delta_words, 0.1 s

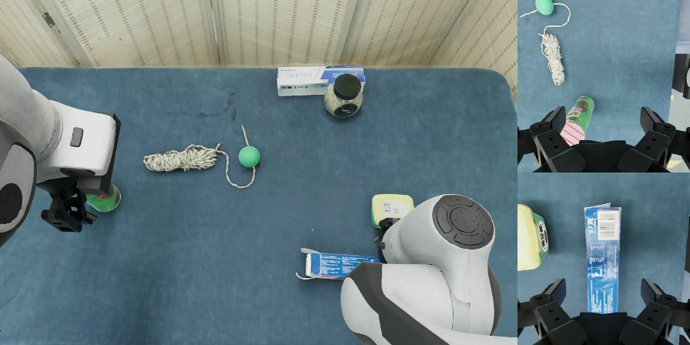R 234 765 112, 0 100 -1, -7 -1 -100, 85. L -247 537 191, 0 100 4, -5 4 -100, 85. Camera 871, -1 93 37, 100 1 0

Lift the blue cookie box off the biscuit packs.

R down 41 tipaway 0
